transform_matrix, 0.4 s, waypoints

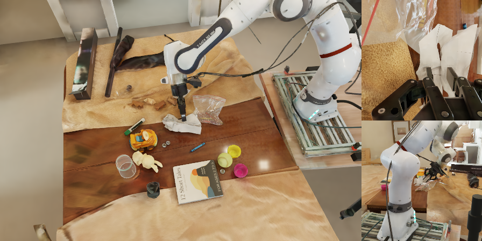R 626 12 36, -9 64 -76, 6 77 64, 30. Camera 723 609 997, -7 -52 -85, -99 12 1
matrix: -0.994 0.058 -0.088 0.626 -0.012 0.766 0.643 0.012 0.105 0.640 -0.761 0.036; gripper: 0.030

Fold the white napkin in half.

matrix: -0.990 0.082 -0.119 0.627 0.014 0.873 0.487 -0.010 0.144 0.480 -0.865 0.091; gripper: 0.073
